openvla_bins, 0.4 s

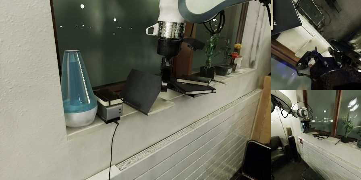R 101 -12 646, -6 93 36, -11 35 -93, 54. Camera 278, 0 -95 -31

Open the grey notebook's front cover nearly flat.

128 126 128 129 129 129 154
